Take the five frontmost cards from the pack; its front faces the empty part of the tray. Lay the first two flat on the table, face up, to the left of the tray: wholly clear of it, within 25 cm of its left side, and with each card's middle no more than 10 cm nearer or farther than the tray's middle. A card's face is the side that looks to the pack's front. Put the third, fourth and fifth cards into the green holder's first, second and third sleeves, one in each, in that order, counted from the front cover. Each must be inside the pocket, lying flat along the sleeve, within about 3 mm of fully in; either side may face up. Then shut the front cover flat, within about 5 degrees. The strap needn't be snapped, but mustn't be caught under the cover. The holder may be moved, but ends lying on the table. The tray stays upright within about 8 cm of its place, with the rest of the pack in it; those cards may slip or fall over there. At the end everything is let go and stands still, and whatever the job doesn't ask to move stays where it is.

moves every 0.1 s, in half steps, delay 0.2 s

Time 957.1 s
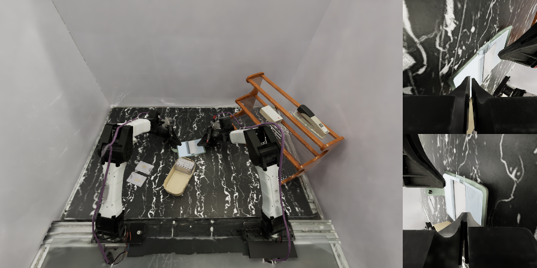C553 R496703387419551530555583509000 L468702386574567510566426510000

R487516487
R487516487
R487516485
R489518485
R491518485
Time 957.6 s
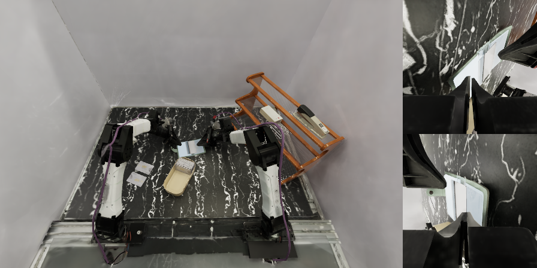C553 R496703387419550531555583509000 L468702386574567510566426510000

R491518487
R491518487
R491516489
R495516492
R500514496
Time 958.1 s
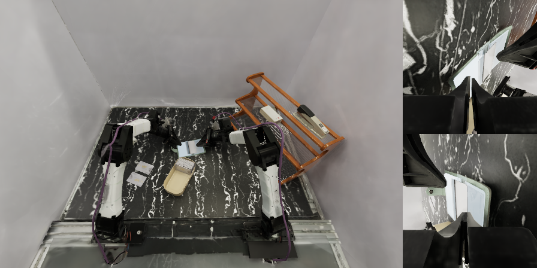C553 R495704386419550530555583509000 L468702386574567510566425510000

R504512500
R504512500
R504510500
R504510500
R502508500
R502508500
R502506500
R502506500
